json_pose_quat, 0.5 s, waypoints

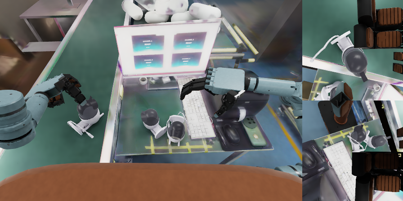R 393 -197 273, -17 -2 -99, -72 -69 13, 123, tips -78 -50 122, -114 -187 106, -91 -203 100, -14 -81 60, 5 -91 51. L 421 309 273, -10 -38 -92, 72 60 -33, 111, tips -78 59 117, -104 184 107, -79 196 104, -12 82 61, 8 91 52. Base. Camera 62 3 717, 62 2 -79, 1 -100 -1
{"right": {"position": [0.393, -0.197, 0.273], "rotation": [0.042, 0.915, -0.394, -0.073], "gripper": 0.123, "thumb": [-0.078, -0.050, 0.122], "index": [-0.114, -0.187, 0.106], "middle": [-0.091, -0.203, 0.100], "ring": [-0.014, -0.081, 0.060], "little": [0.005, -0.091, 0.051]}, "left": {"position": [0.421, 0.309, 0.273], "rotation": [0.031, 0.398, 0.895, -0.198], "gripper": 0.111, "thumb": [-0.078, 0.059, 0.117], "index": [-0.104, 0.184, 0.107], "middle": [-0.079, 0.196, 0.104], "ring": [-0.012, 0.082, 0.061], "little": [0.008, 0.091, 0.052]}, "base": [0.000, 0.000, 0.000]}

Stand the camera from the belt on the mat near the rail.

{"right": {"position": [0.393, -0.197, 0.278], "rotation": [0.037, 0.916, -0.392, -0.076], "thumb": [-0.077, -0.050, 0.121], "little": [0.006, -0.092, 0.053]}, "left": {"position": [0.415, 0.300, 0.272], "rotation": [0.028, 0.299, 0.943, -0.145], "little": [0.008, 0.092, 0.053]}, "base": [0.000, 0.000, -0.001]}
